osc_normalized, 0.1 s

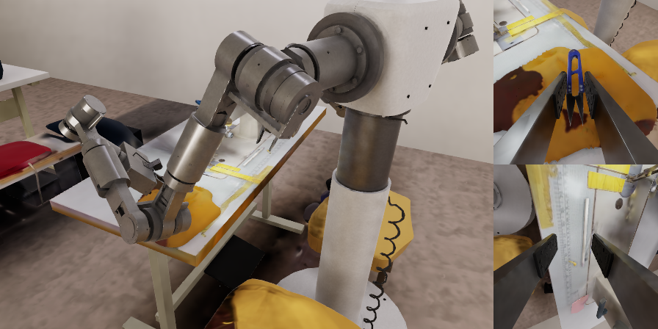R 397 -27 79, 33 12 -94, 88 32 35, 46. L 376 382 72, -26 -65 -72, -93 36 1, 22. Camera -407 830 655, 63 -60 -49, -69 -73 1

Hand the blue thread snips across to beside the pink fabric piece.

[0.000, 0.000, 0.000, 0.000, 0.000, 0.000, 0.02, 0.015, -0.085, 0.035, 0.043, 0.007, -0.038, 1.00]
